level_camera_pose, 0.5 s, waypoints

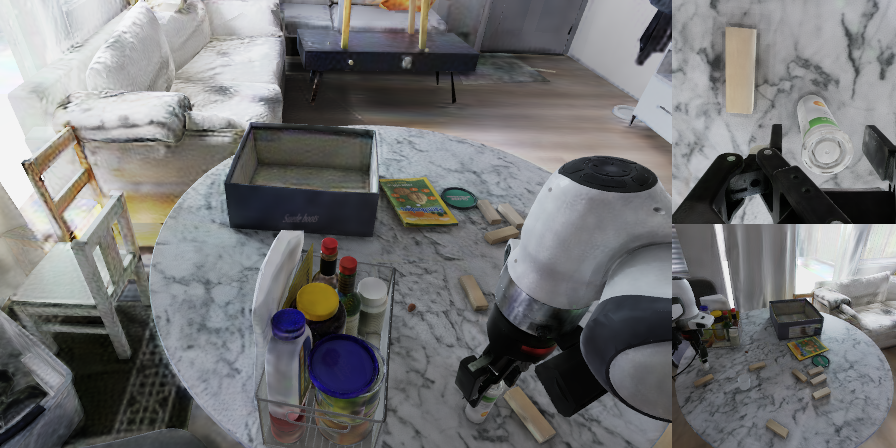R 237 523 304, 0 100 0, -88 0 -47, 63. Camera 596, 4 63 77, 100 -6 0
R559631326500600500412500453063

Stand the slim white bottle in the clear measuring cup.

R559630327500600500412500453062
